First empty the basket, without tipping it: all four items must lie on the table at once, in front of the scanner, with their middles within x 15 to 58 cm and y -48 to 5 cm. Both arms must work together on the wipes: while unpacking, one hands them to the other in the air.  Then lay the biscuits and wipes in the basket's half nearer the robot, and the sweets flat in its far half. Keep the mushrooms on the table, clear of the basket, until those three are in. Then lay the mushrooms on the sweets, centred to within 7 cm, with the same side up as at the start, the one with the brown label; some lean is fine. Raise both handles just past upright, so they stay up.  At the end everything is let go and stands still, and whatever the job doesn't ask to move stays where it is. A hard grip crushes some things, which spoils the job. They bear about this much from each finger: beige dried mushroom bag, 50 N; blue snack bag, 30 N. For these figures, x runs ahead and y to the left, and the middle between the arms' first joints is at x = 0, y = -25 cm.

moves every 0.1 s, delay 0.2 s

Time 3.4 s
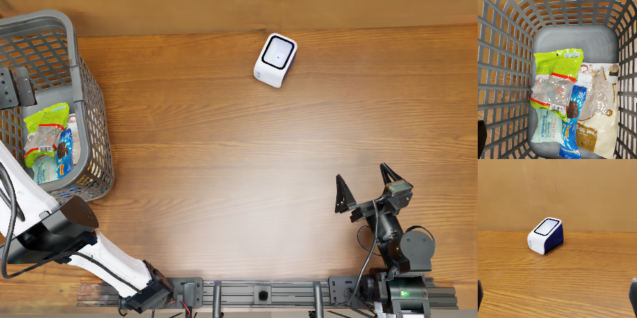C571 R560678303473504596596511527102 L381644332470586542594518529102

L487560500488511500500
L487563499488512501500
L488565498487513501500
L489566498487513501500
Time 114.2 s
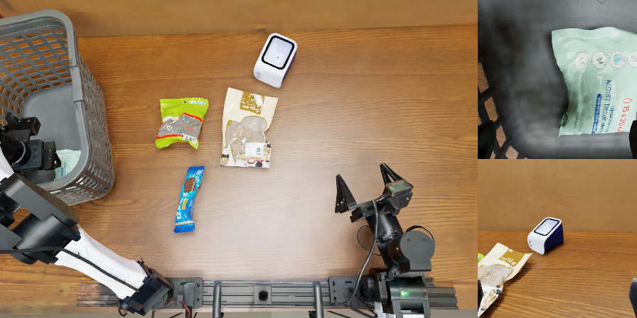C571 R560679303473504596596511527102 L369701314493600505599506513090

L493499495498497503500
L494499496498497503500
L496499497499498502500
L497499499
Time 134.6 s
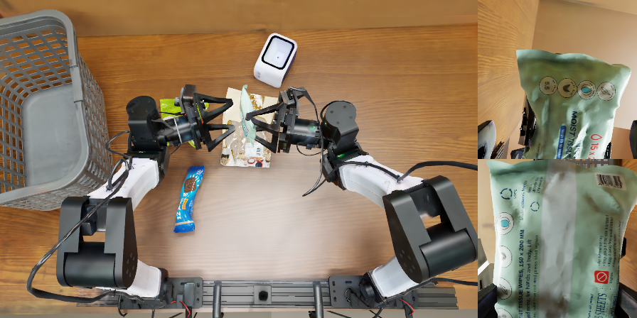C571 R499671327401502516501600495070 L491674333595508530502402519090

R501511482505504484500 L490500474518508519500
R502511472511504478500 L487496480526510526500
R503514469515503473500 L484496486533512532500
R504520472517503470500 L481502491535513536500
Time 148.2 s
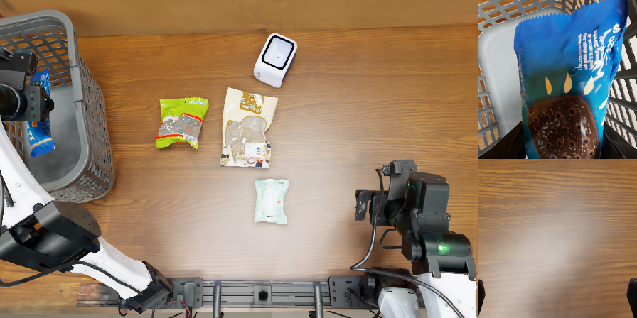C571 R573692294499583556600501500099 L389663336495590542600507497045

L508597480485490484500
L510586478486491486500
L510577478488492488500
L509565482490495491500
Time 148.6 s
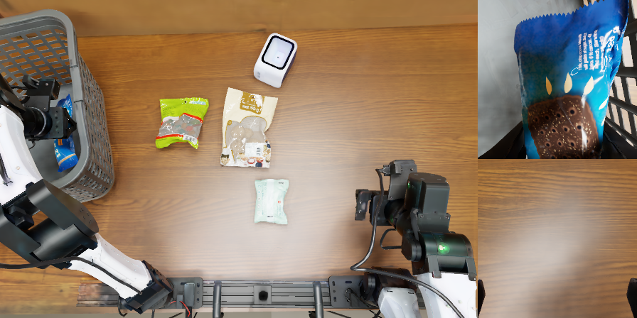C571 R573692294499583556600501500099 L389690334503595532600495504045

L508559484492497493500
L507549485493498494500
L507543484493498494500
L506538485493498494500
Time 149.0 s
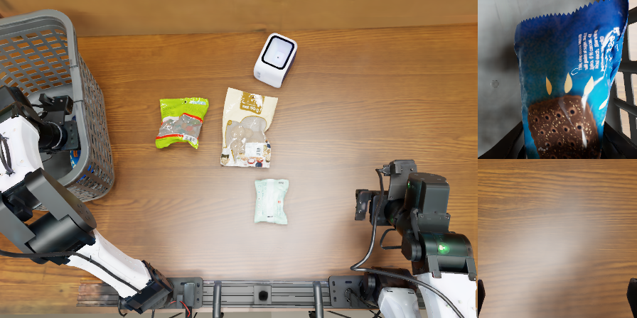C571 R573692294499583556600501500099 L390705332506596529599491509045

L506536486494499495500
L506532485494499495500
L507528485493499494500
L507524485494499495500
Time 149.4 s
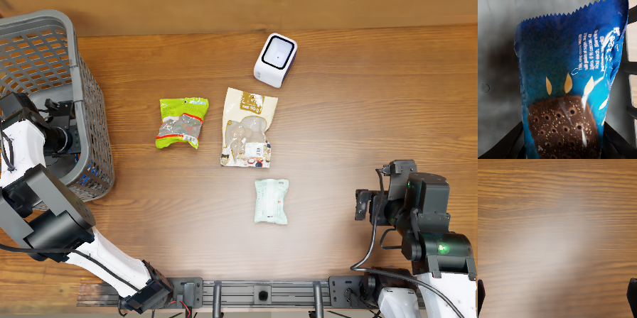C571 R573692294499583556600501500099 L390710332506596529599491510045

L506523486494499495500
L506522486494499495500
L506521486494499495500
L506519488495499496500
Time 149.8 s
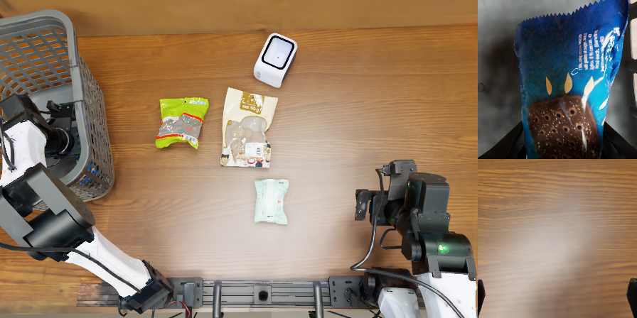C571 R573692294499583556600501500099 L391712332506596528599491510045

L504512492497500497500
L502505497499500498520
L500501500500500499520
L500500500500500500511
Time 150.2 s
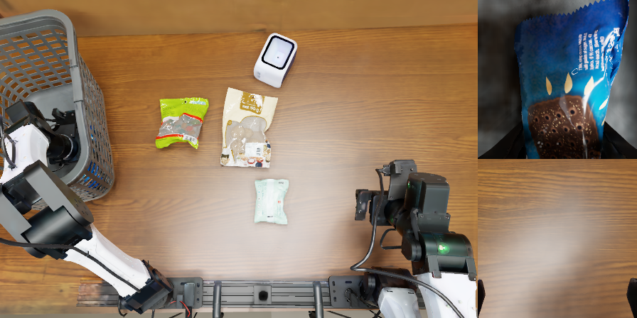C571 R573692294499583556600501500099 L392717329510597524599487511049

hold
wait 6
L497493503
L495486506
L493475507
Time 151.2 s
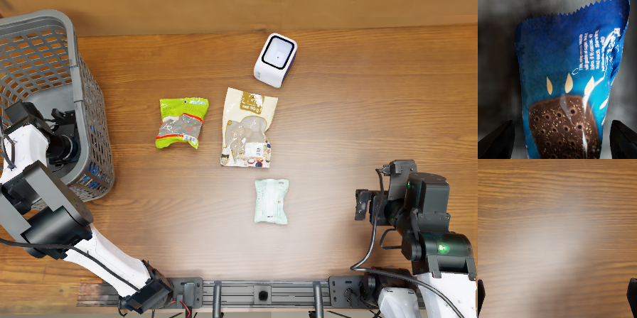C571 R573692294499583556600501500099 L392717328511597524598486511064

L490465509502500502500
L490455505504500503500
L489448502506499504500
L487433498509498505500
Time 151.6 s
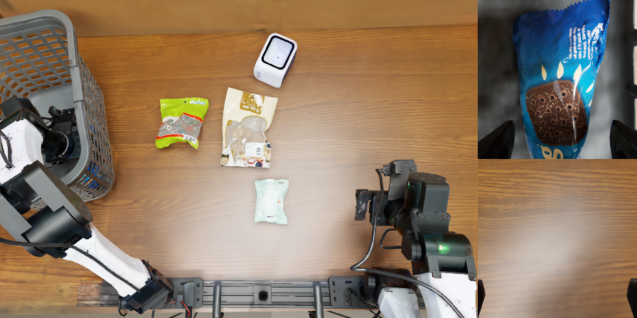C571 R573692294499583556600501500099 L392712328513597520598484512064

L484415497514496507500
L484401494518495510500
L487397490519495510500
L494400483518495509500
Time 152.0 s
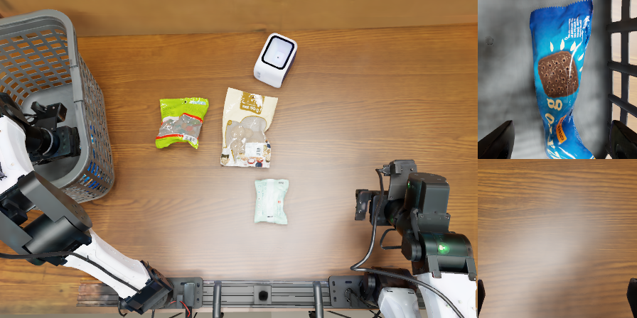C571 R573692294499583556600501500099 L390697324513597522597484516064

L499404480518495509500
L510408476517496509500
L519409474516496509500
L535417474514497510500
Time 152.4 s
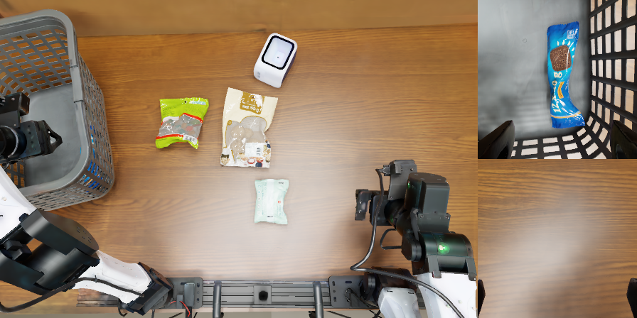C571 R573692294499583556600501500099 L388671317505594535597487521064

L545424475512497510500
L560441477508498509500
L569455482504500510500
L571478485499500510500
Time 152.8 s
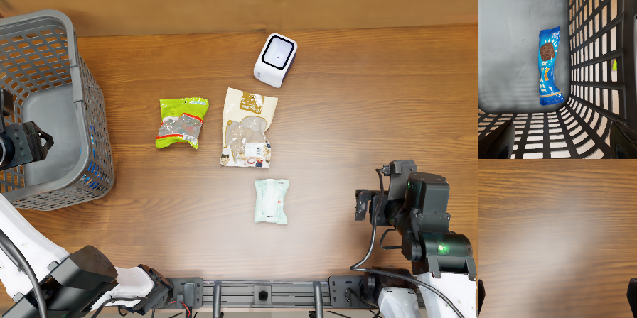C571 R573692294499583556600501500099 L400648308499590544597491522064

L568496485496499509500
L564516487493497506500
L559526489492496505500
L555534491492495504500
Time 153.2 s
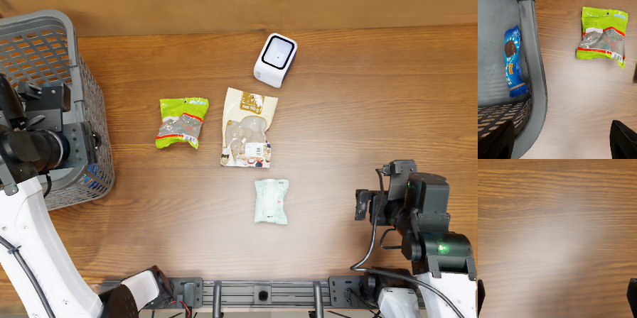C571 R573692294499583556600501500099 L428642305497590544599498511064

L552537493492495503500
L550540491492495502500
L550541491492495501500
L551543491493496502500
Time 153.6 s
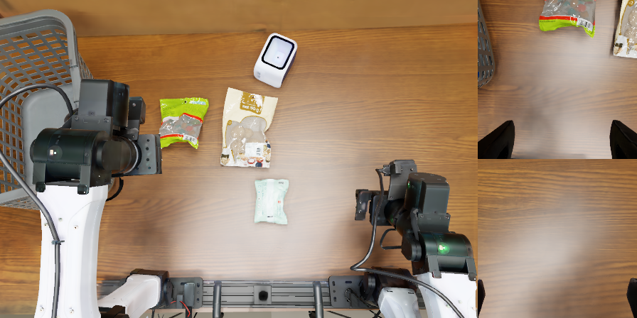C571 R573692294499583556600501500099 L451656303499595531600500504064

L552546493493497502500
L553548494493497502507
L553547495494497502507
L554547495495497502510
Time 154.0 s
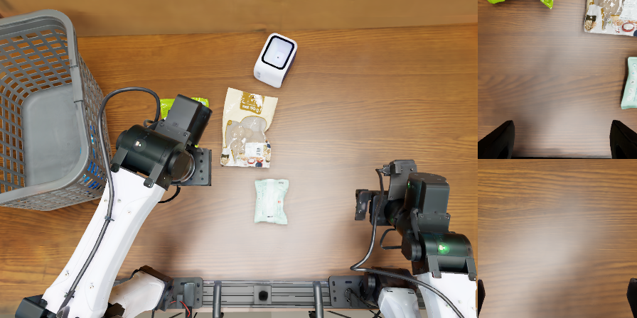C571 R573692294499583556600501500099 L471671300500598520600500500066

L555547496496498501508
L554548494496498500510
L552549491496498500507
L545544486496498500508
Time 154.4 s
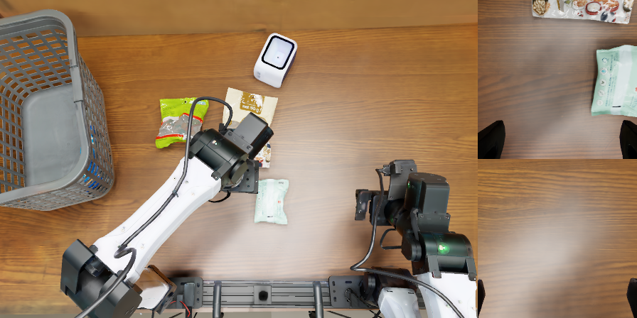C571 R573692294499583556600501500099 L492688299500599513600501497079

L538539484496499500505
L526528486497498500500
L518521489
L509511493
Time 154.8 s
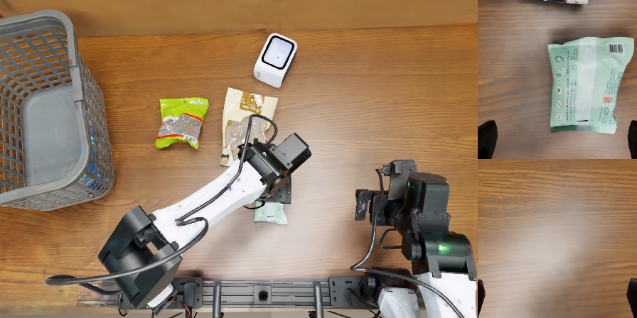C571 R573692294499583556600501500099 L507703296500600509600501496088

L504505496
L501501498
hold
hold
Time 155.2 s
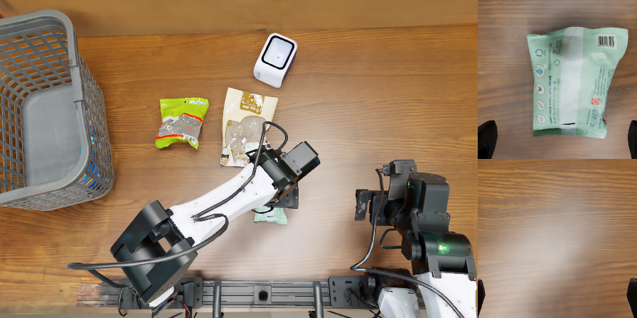C571 R573692294499583556600501500099 L511707294500600507600500498088

hold
hold
hold
hold
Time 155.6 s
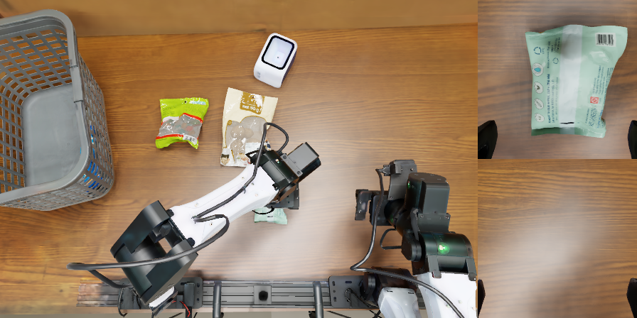C571 R573692294499583556600501500099 L511707294500600507600500498088

hold
L503510500
L506521499500501500500
L504531498
L500536498
L498529499
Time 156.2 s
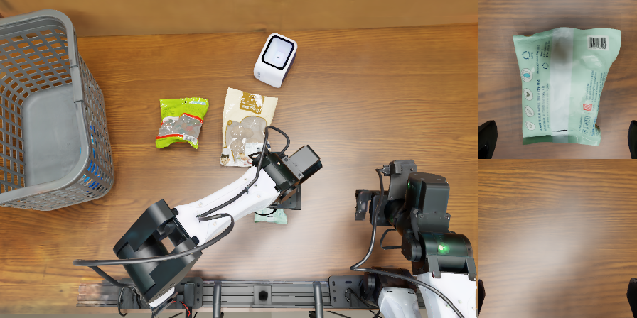C571 R573692294499583556600501500099 L513711294502600509600499497088

L498522499
L498516500
L498514501
L498510500
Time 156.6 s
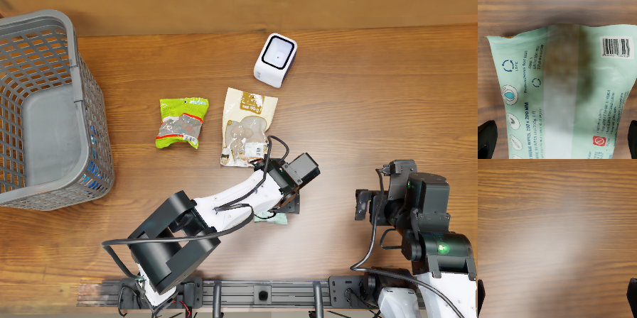C571 R573692294499583556600501500099 L513721294501600508600500497088

L498506500
L498502501
L498501501
L499501501500500501495
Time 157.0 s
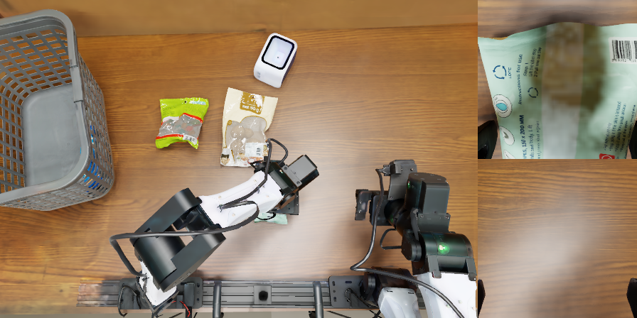C571 R573692294499583556600501500099 L513723294500600507600500497088

L498501501500500501495
L499501501500500500494
L499500501500500500494
L499500501500501500494
L499500501500501500494
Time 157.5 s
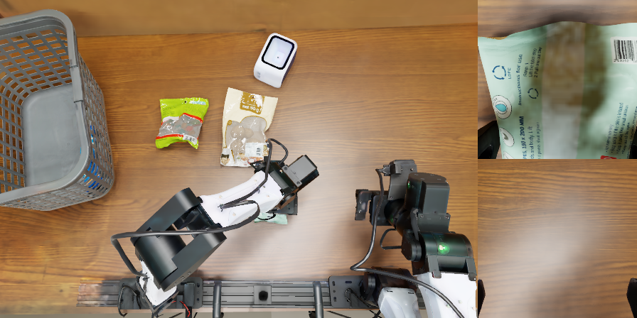C571 R573692294499583556600501500099 L513724293500600507600500497081

L500500500500500500494
L500500500500501500494
L500500500500501500494
L500500500500500500494
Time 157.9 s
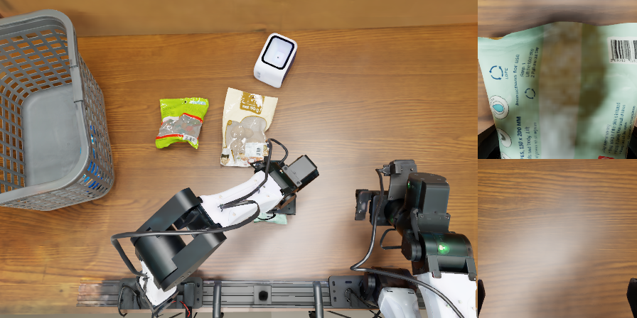C571 R573692294499583556600501500099 L513724293500600507600500497073

L500500500500500500494
L500500500500500500494
L500500500500500500494
L500500500500500500495
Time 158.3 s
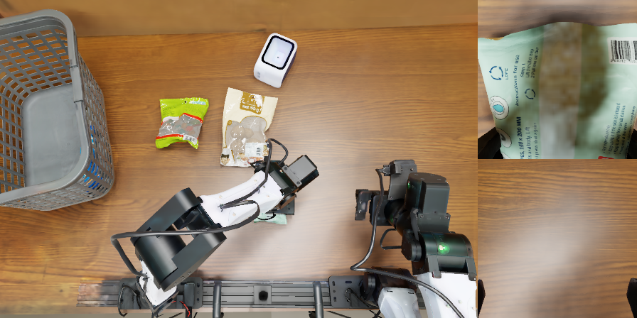C571 R573692294499583556600501500099 L513724293500600507600500497068

L500500500500500500495
L501495501500500500507
L502489502
L503482503
L506476505
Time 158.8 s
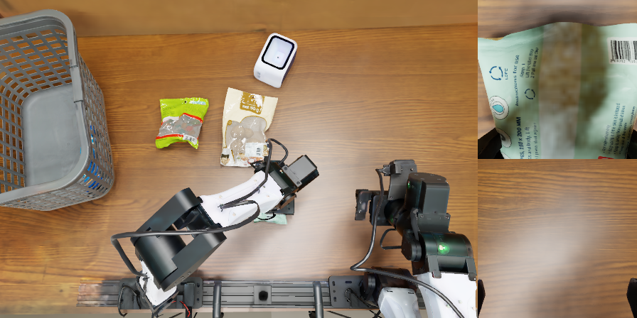C571 R573692294499583556600501500099 L513724293500600507600500497067

L510465507503500497500
L511455508504500495500
L512454509505500494500
L513456510506500492500
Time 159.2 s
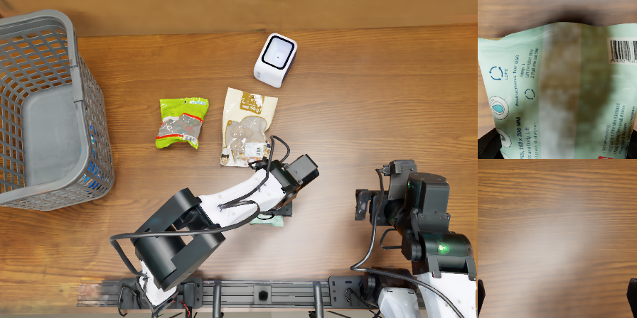C571 R573692294499583556600501500099 L510721292494600503600506497067

L512466510506500492500
L510474509505500494500
L510478508504500494500
L510479508504500494500
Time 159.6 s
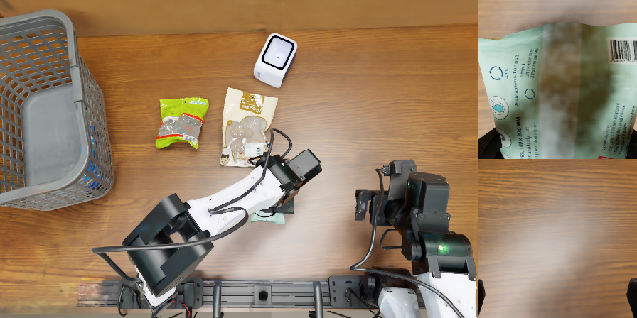C571 R573692294499583556600501500099 L511714292496600504600505497067

L511479508505500494500
L511479507505500494500
L509482507504500495500
L505488504502499497500
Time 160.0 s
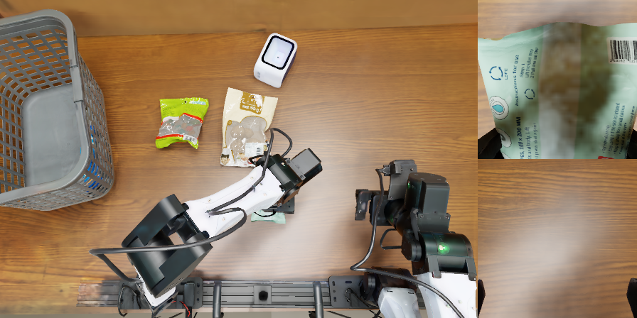C571 R573692294499583556600501500099 L512713293497600505600503496067

L502496502
L500500500
hold
hold
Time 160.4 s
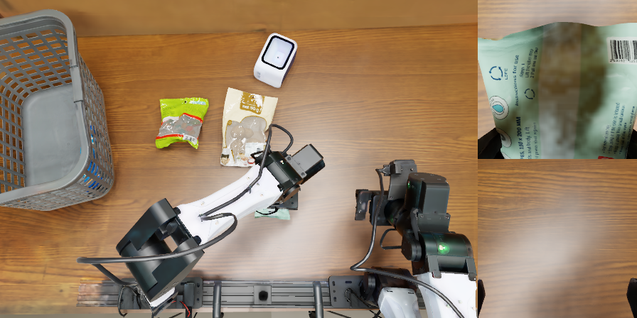C571 R573692294499583556600501500099 L513709294501600508600500496067

L492492504
L485484508501499500500
L471469514503499500500
L460456519505499500500
L450449519506499500500
L445449517507500501500
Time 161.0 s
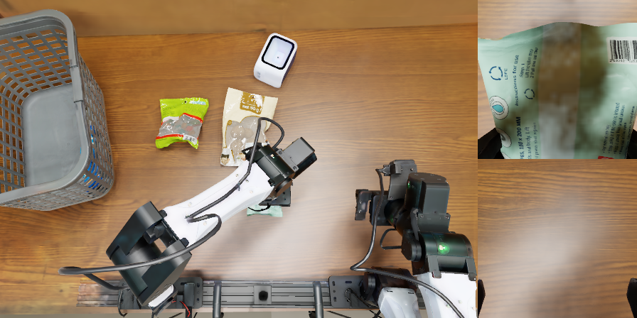C571 R573692294499583556600501500099 L507703295499600507600501499067

L442451514507501502500
L441452514508501502500
L440452515509500502500
L440452516509500502500
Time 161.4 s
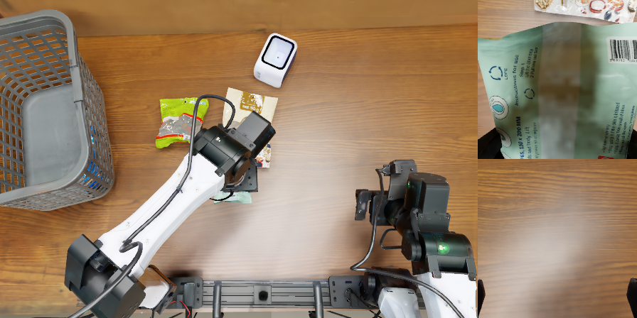C571 R573692294499583556600501500099 L487685299499599512600501505067

L440453517510500503500
L441454518510500503500
L440454517511500504500
L440454516511500505500
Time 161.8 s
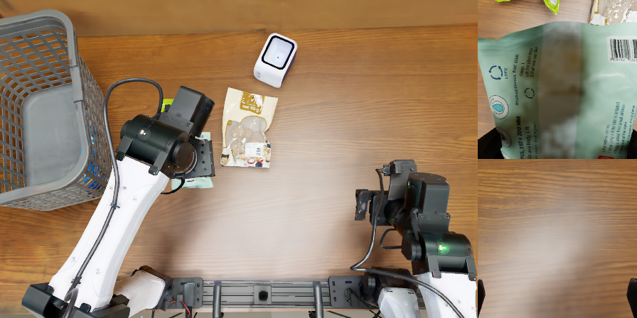C571 R573692294499583556600501500099 L467667304498598521599499512067

L439456512511500506500
L438458510511500506500
L436462507509501506500
L435465507507502505500
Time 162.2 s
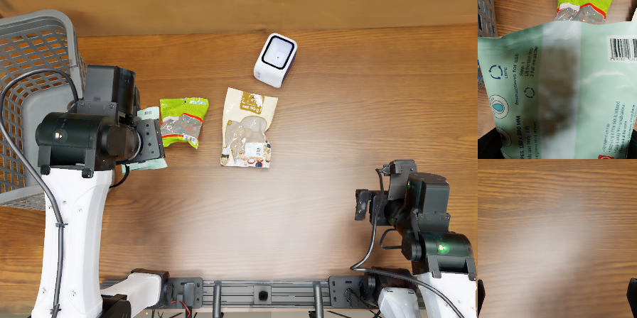C571 R573692294499583556600501500099 L445650309492593535598501520067

L433477511505504503500
L432488517503506501500
L433508520499507499500
L434521522498509498500
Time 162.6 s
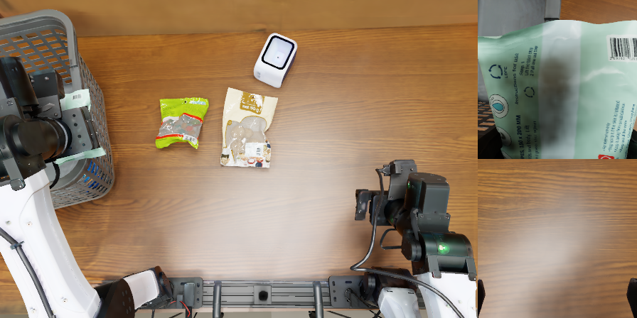C571 R573692294499583556600501500099 L419636309482587545596504529067

L439539523495509496500
L443550523493508496500
L452563520489507495500
L458574515487506494500
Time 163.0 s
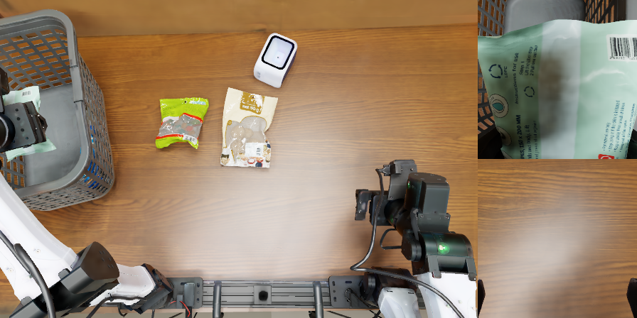C571 R573692294499583556600501500099 L396641313482588543596505529067

L467587509483505492500
L473593504481504491500
L479596498480504492500
L482597493480503492500
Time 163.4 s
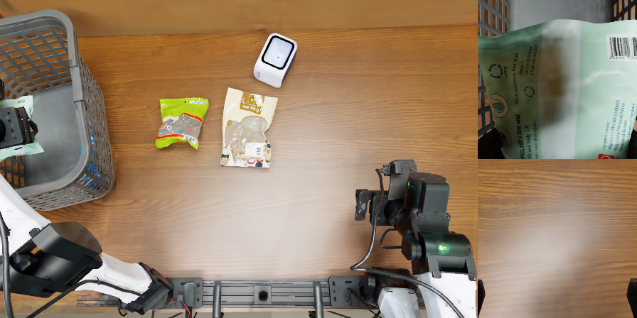C571 R573692294499583556600501500099 L382660318486593534597505525067

L487595486480503493500
L491593482480503493500
L497583481483502493500
L500575483486502494500
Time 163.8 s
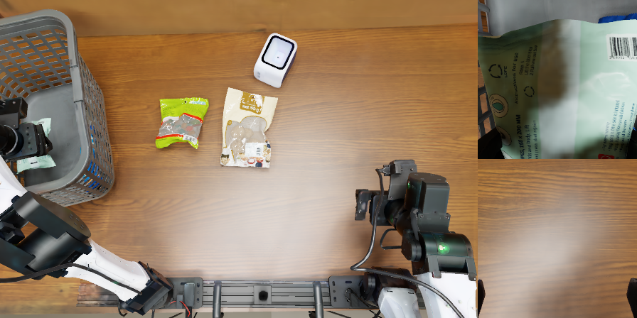C571 R573692294499583556600501500099 L376686318492598518597504522067

L502563486490502495500
L504557488492501496500
L505548488493501496500
L506542488494501495500
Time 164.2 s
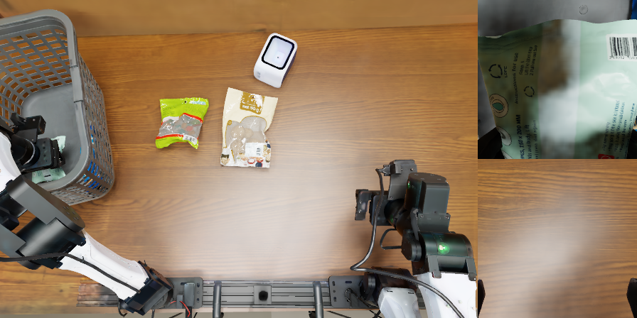C571 R573692294499583556600501500099 L374704316494599510598504521067

L507538489494501495500
L506536490495500495500
L507532489494500495500
L507528489494500495500
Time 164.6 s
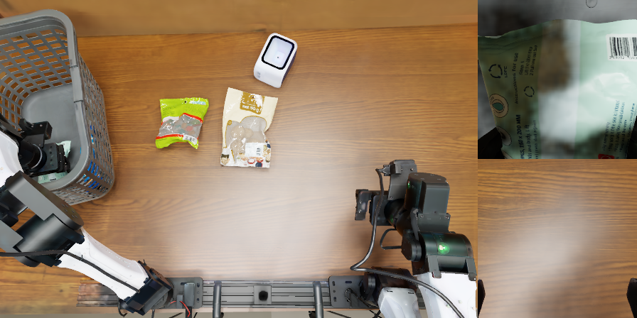C571 R573692294499583556600501500099 L374710315493599509598505520067

L507525489495500495500
L507524490495500495500
L507524490495500495500
L507524490495500495500
L506520491496500496500
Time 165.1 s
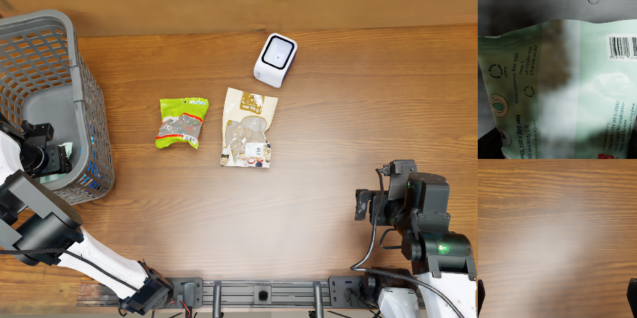C571 R573692294499583556600501500099 L374712315494600508598504520067

L504512495498501498500
L501503499499501500520
L501501499500501500520
L500501499500500500511
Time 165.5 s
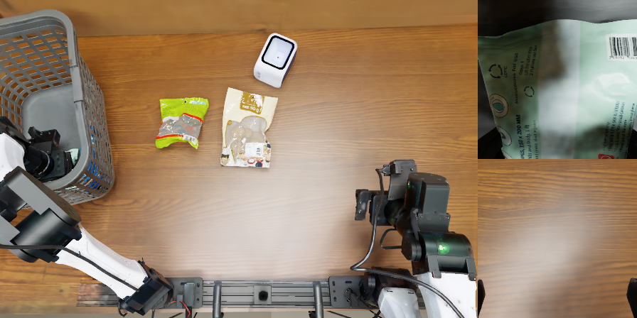C571 R573692294499583556600501500099 L375717313498600504598501520071

hold
hold
hold
hold
